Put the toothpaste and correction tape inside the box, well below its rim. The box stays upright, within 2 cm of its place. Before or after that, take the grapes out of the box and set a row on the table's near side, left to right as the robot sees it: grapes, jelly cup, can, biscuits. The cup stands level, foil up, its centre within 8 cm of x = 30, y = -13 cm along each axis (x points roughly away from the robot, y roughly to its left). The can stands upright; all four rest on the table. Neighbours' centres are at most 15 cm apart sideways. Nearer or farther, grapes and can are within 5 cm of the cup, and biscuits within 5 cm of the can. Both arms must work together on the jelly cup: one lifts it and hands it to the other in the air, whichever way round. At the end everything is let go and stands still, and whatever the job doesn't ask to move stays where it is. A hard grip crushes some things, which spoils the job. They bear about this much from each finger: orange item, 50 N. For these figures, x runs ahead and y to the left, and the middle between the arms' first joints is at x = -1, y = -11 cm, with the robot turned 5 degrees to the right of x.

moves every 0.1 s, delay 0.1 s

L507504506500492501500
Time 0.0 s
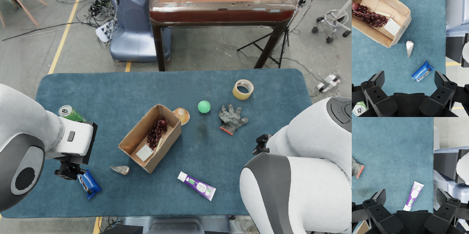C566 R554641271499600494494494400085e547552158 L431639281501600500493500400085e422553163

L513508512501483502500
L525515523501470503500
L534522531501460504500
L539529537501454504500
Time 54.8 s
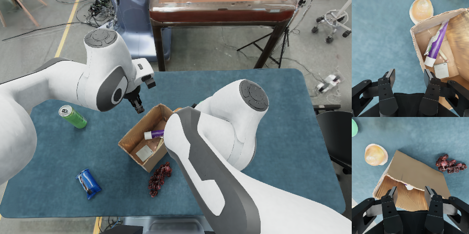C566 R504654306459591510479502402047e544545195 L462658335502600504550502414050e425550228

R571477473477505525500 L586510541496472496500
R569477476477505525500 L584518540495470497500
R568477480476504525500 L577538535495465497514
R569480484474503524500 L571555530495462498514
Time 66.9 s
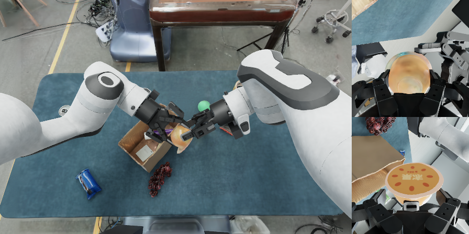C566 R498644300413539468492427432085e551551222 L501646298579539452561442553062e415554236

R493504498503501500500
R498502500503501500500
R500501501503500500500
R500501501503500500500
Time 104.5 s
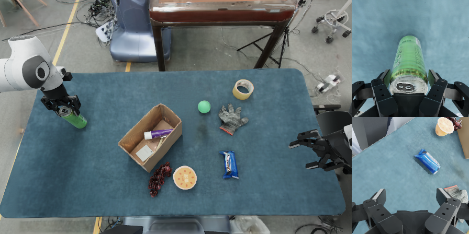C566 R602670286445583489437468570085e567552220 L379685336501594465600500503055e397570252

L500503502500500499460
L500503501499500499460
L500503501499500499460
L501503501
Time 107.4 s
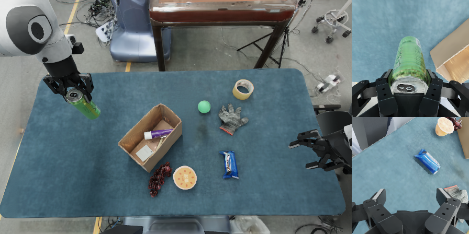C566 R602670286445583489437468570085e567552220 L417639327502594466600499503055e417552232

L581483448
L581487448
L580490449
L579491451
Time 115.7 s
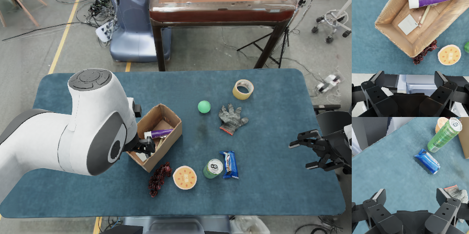C566 R602670286445583489437468570085e567552220 L462649282501598482600500504085e437547183

hold
hold
hold
hold
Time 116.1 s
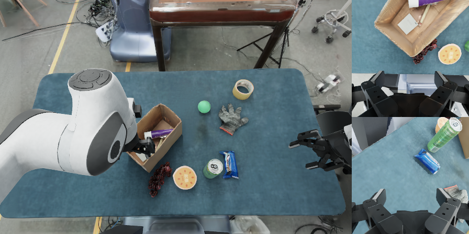C566 R602670286445583489437468570085e567552220 L462648282501598481600500504085e437547182

hold
hold
hold
hold
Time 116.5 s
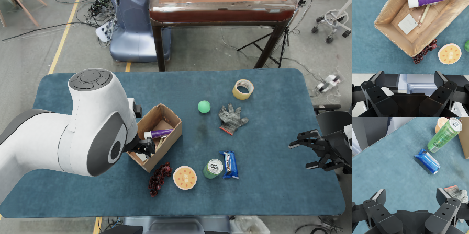C566 R602670286445583489437468570085e567552220 L462648282501598482600500504085e437547182

hold
hold
hold
hold
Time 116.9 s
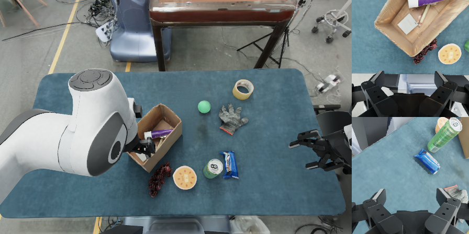C566 R602670286445583489437468570085e567552220 L462648282501598482600500503085e437547182

hold
hold
hold
hold
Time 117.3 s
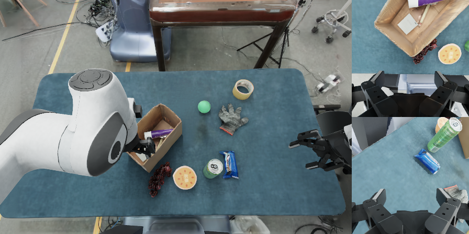C566 R602670286445583489437468570085e567552220 L462648282501598482600500503085e437547182

done
